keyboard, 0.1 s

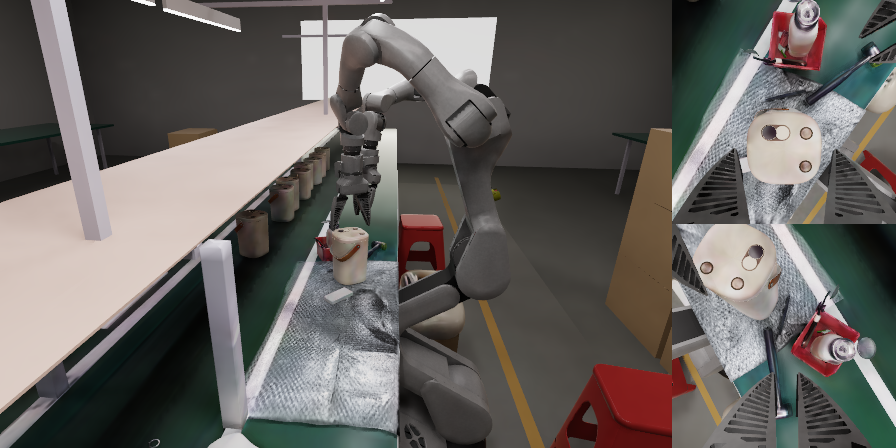R 96 484 1455, -11 99 -13, -78 -1 62, 27. L 49 468 1270, 0 100 0, 91 0 41, 119. Camera 665, 0 34 94, 100 0 0

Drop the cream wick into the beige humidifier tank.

R> z2 L> r8
